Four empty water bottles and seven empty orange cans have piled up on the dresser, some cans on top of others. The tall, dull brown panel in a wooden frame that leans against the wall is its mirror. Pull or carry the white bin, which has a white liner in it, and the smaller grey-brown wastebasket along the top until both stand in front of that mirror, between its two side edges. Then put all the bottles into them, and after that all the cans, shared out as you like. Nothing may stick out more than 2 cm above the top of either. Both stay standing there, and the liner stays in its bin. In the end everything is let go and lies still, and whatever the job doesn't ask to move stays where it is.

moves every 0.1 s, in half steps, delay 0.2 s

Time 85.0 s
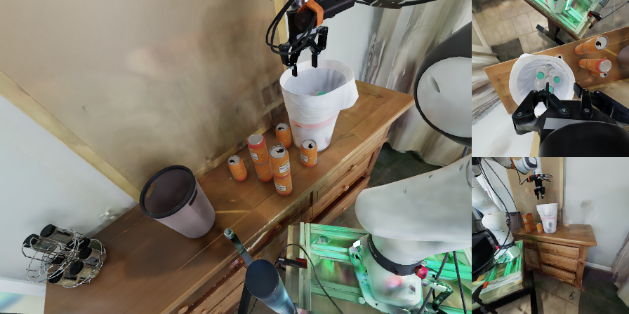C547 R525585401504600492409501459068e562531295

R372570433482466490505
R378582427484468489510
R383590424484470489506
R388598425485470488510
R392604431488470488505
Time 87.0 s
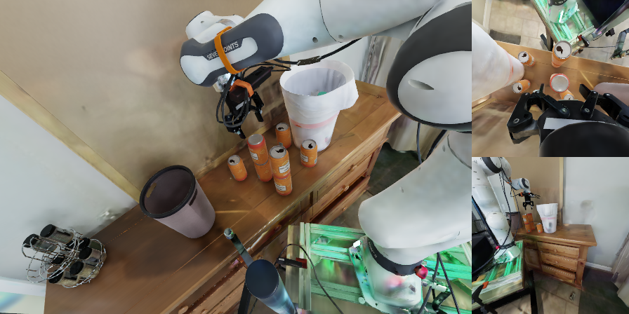C547 R486614379520596481430500429087e556533308

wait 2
R501524497
R501548497
R504570495
R506582494
R507566496
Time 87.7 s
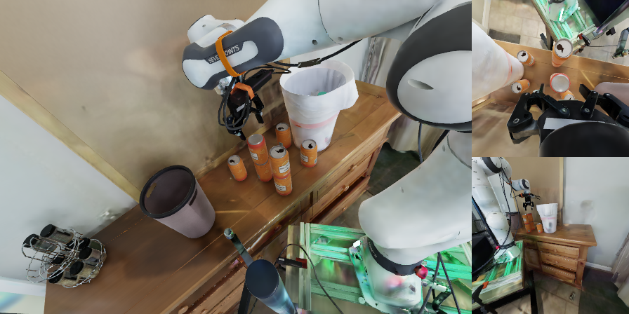C547 R486620379519596481430500429087e556533309

R505548497
R502526499
R500512500
R500504500
R500502500
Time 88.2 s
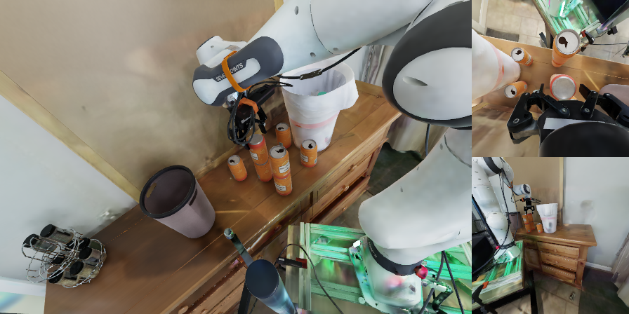C547 R487628378520596480430500429087e556533310

R500502500500502500460
R500502500500502500460
R500502500500500500460
R500502500500500500460
R500500500500500500460
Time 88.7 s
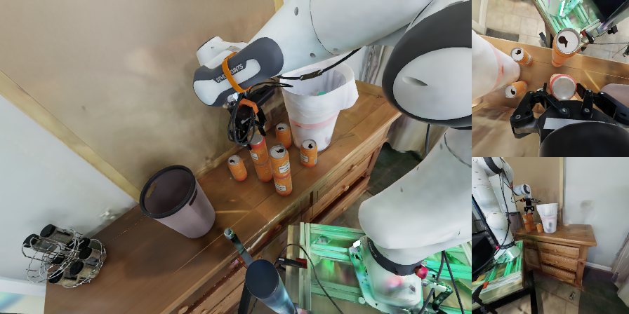C547 R487628378520596480429500429061e556533310

R500500500500500500460
R500500500500500500460
R502500499500500500460
hold
hold
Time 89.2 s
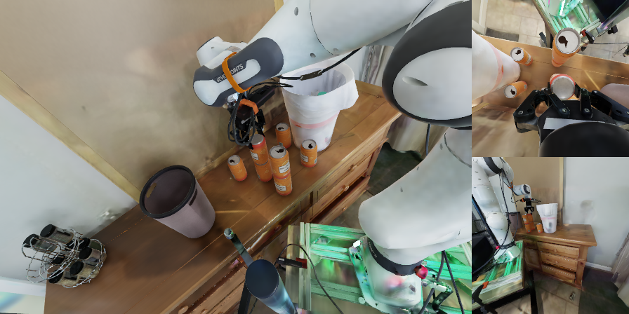C547 R486628378520596480429500429058e556533309

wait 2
R497464499500492500490
R495426496500484500490
R479378489500468500490
R466340479500452500490
R438332463500438500490
R413340450499428498490
R387370435496422498490
R368398431493418497490
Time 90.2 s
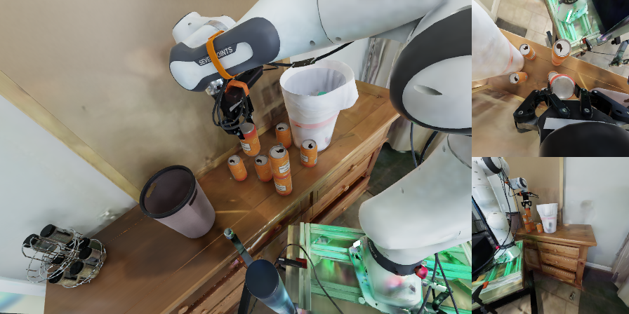C547 R476603373524597491455503411058e553534309

R355426432492418498490
R345444435489418497490
R342460438487418498490
R340470434487418498490
R338486431487418498490
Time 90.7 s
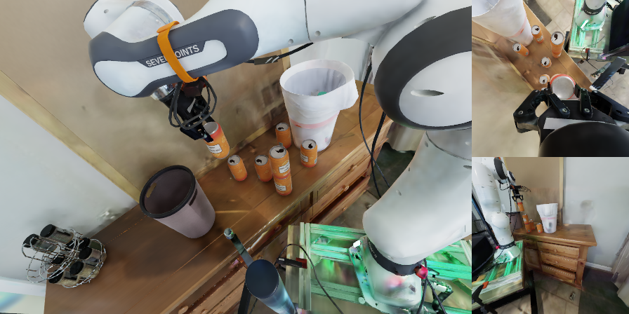C547 R450590358526596508505507400058e543539315

R339498425490418499490
R362510432490430499490
R384516442490440499490
R431510467491462496490
R467502488491478496490
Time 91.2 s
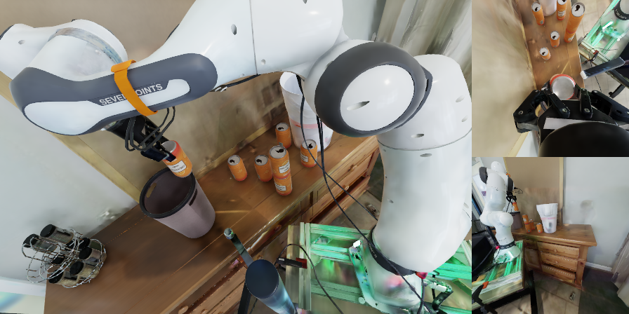C547 R424590345519597518545508411058e528547321

R489496502492488495490
R501492506492492495490
R504492502495494496490
R504494500495494496490
R502496496497496495490
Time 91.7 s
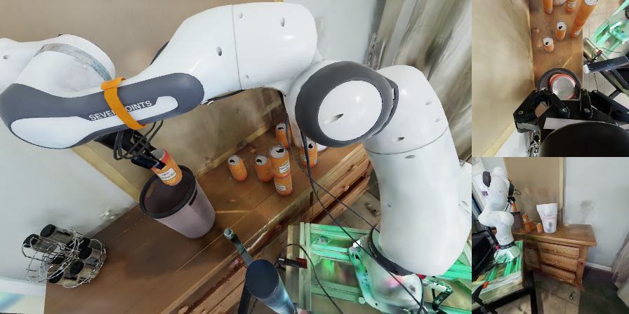C547 R420591344518597517552505415058e522552321

R500500496
hold
hold
R500500504
R503498505
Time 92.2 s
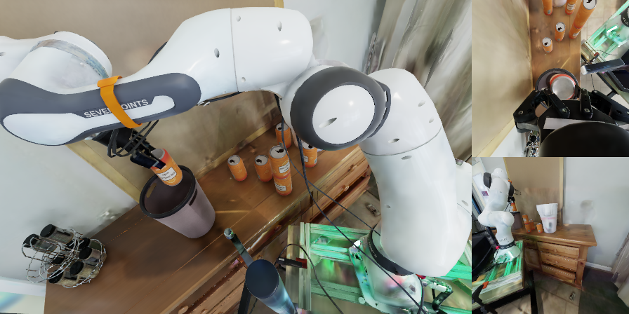C547 R420591343519597515554503416058e520553321

R503498505
R504498502
hold
hold
hold
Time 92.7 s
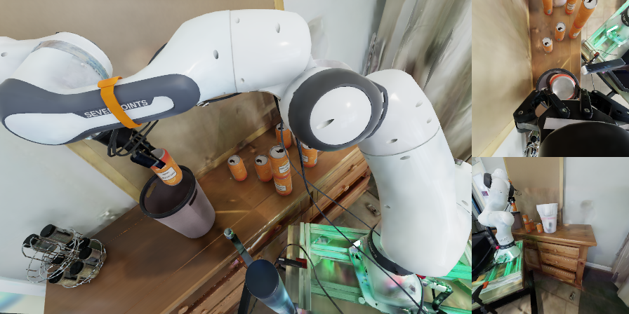C547 R420591344519597515553503415058e520553321

hold
hold
hold
hold
hold
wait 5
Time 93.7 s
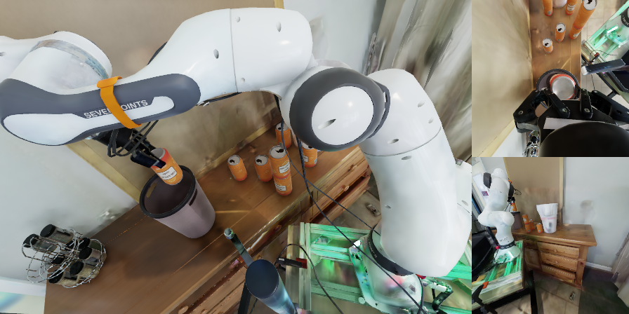C547 R420590344520597516553503415058e520553321

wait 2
R497536499
R498574501
R500618500497500499490
R505646497
R509658495496504498490
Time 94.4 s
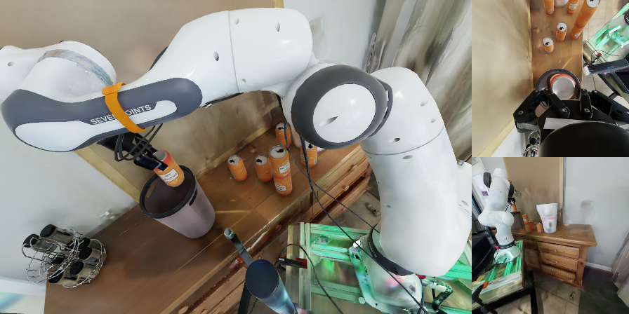C547 R420598344520597517555503417058e522552323

R510660489
R509658485499506498490
R507656484497506499490
R501644483
R494634487
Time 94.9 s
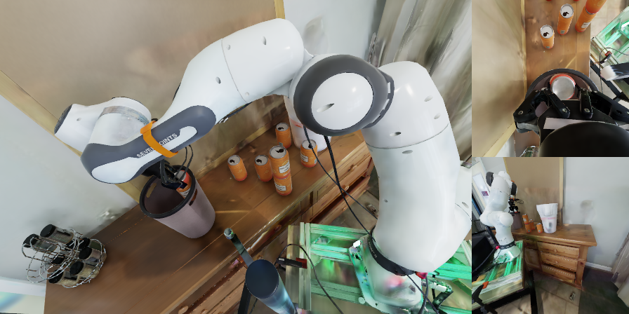C547 R422630345523596516555500417058e524553328

R490612492
R485594495
R481578495
R478568495
R478546495
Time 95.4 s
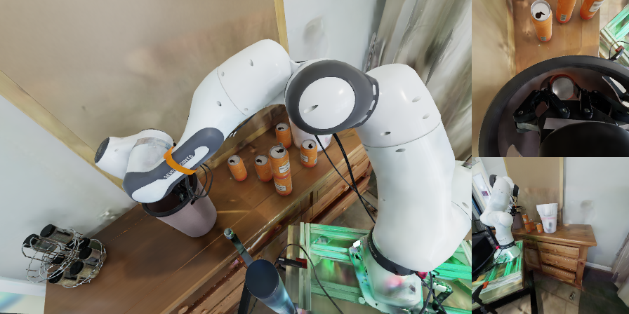C547 R423650345524596514555499416058e523556331

R479528492
R479512492
R479504489
R480502491
R483502492
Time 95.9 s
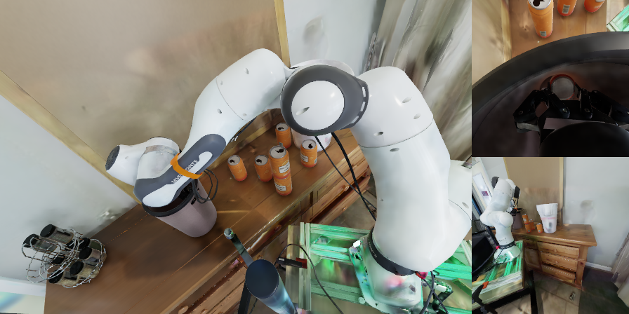C547 R422655345524596515554500416058e522558333

R487500494
R491500496
R494500499
hold
hold
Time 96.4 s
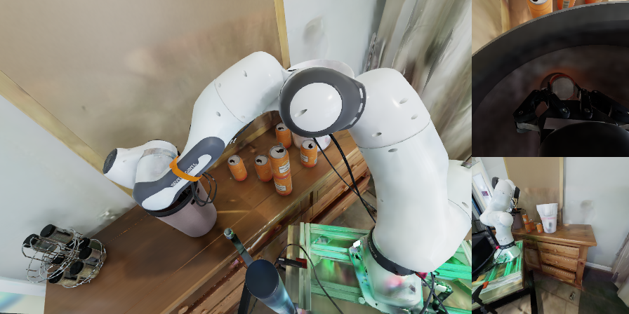C547 R420655344522596515553501415058e521558333

hold
R503498501
R503498501
R504498502
R506498501
R506498501
R506498501
R506498501
R506498501
R503498501
hold
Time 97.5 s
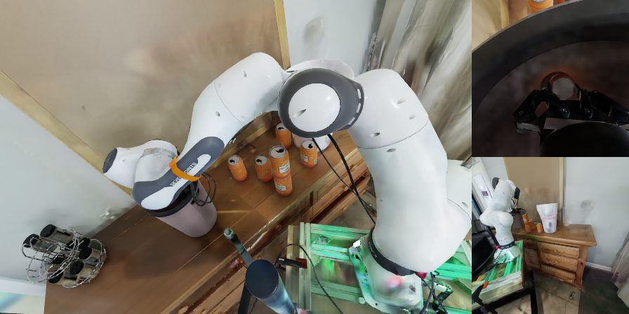C547 R419655344522596514553500415058e521559333

hold
hold
R501498502499498498514
R501498502499498498514
R500498500499498498514
R498500501500498500507
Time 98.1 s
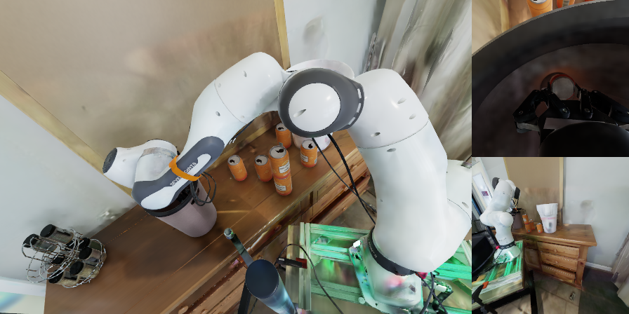C547 R420655344523596515553500415064e521559333

hold
hold
hold
hold
hold
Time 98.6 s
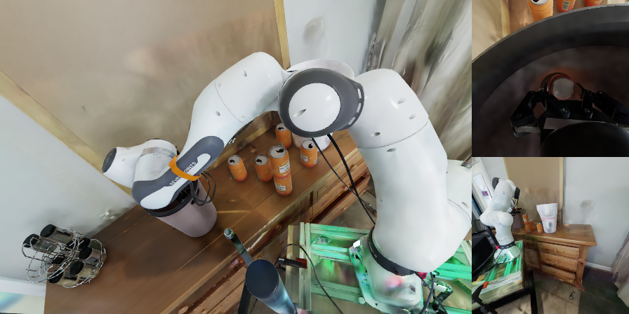C547 R420655344523596515554500416071e521558333

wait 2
R499466498
R499432498
R500380500
R503340498
R507316493
R510310489
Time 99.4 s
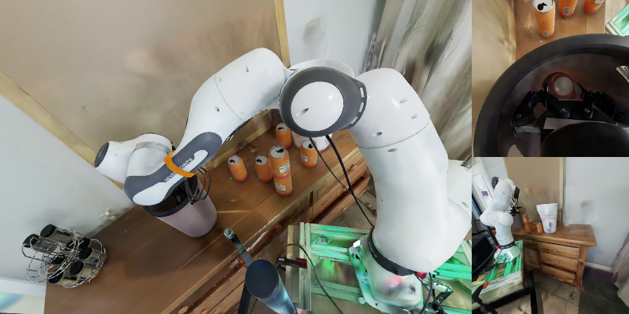C547 R419640346523596516554501416071e522556331

R526316493
R541328498
R579362517
R611392532494498499500
R648428545494498499505
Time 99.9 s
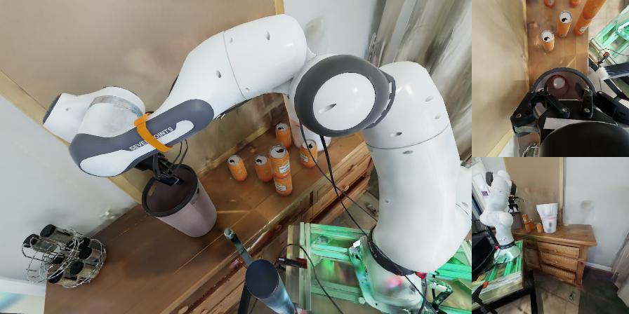C547 R423610347522596517554502416071e528549325

R672458551498498497505
R686484547501498497507
R693504543
R699520533509500499505
R704530530512502500500
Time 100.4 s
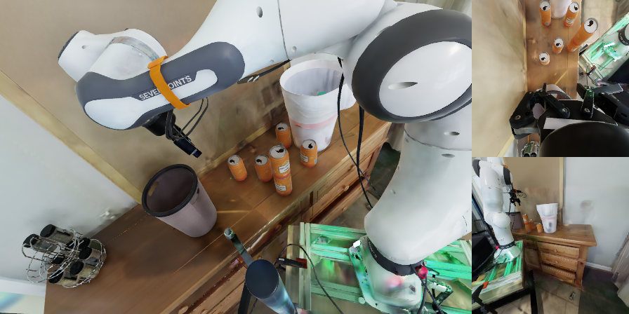C547 R451598358522597511558496418079e547537309

R706540521513502502500
R704546515513502502500
R698558505510502505505
R688566497509502506505
R653568488508500509505
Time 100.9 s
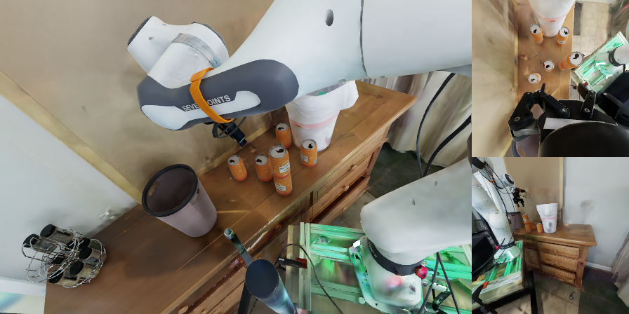C547 R481604362526596513559495419083e560533283

R618564486506498510500
R570546485506500510500
R535530488504500510500
R512516493504502510500
R501510494502502511500
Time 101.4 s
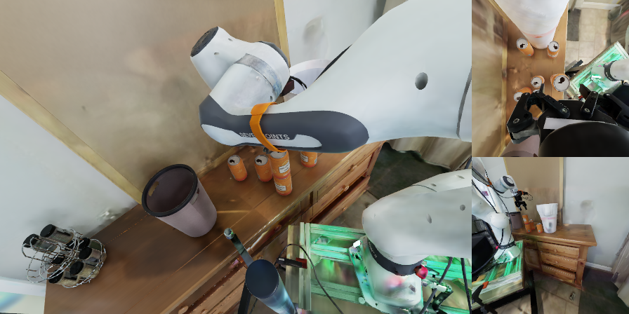C547 R503612361526595516560497420087e568537264

R498508497500502512500
R496508498499502510500
R499506498500502507500
R499504498
hold
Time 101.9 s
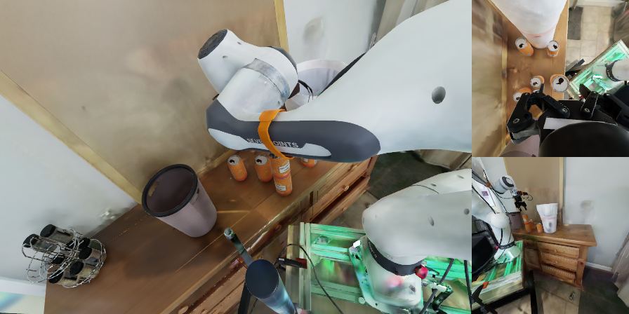C547 R503613361523596516560499420087e570538262

hold
hold
hold
hold
hold
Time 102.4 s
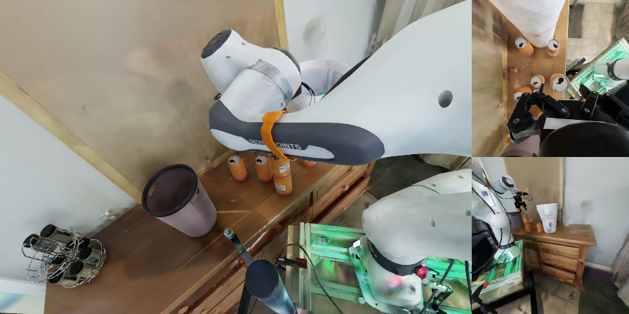C547 R503614360522596517559500420087e570539261

R500524500
R502550499
R502572496
R501584494
R500570496
R496554498
R493532497
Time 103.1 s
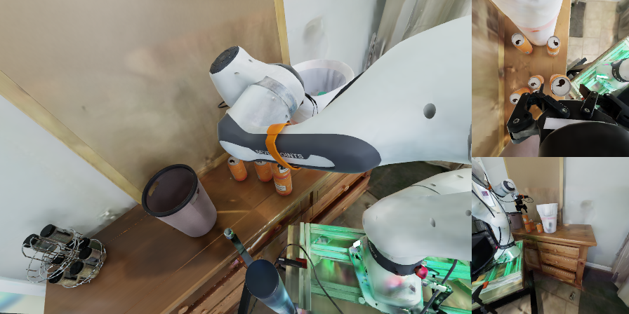C547 R504625360522596517561500421087e570539261

R492518498
R491510496
R491508496
R491508496500506500460
R491508496500506500460
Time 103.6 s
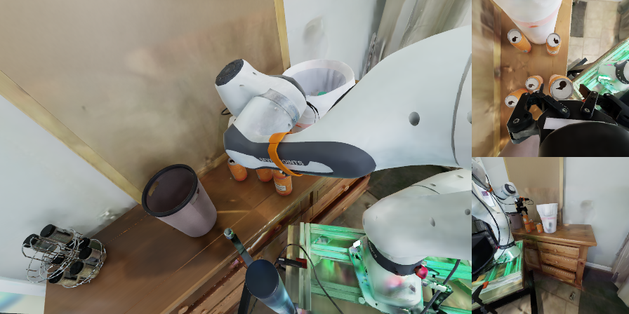C547 R504627360522596517561500421086e570538262

R492506498500504500460
R494504499500502500460
R496502500500500500460
R498500501500500500460
R498500501500500500460
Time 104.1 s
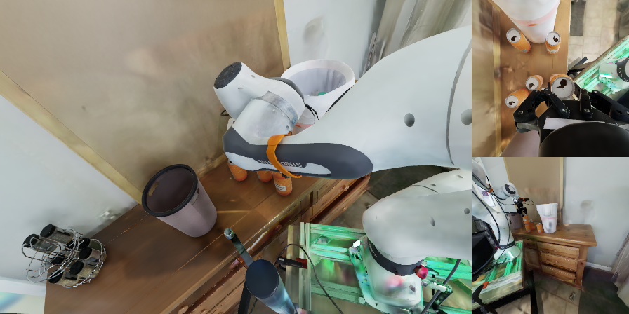C547 R503628360522596516559500420058e570538262

R498498501500500500460
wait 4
R496464500500482500490
R493430500500466500490
R474386500499442498490
R464352499501426497490
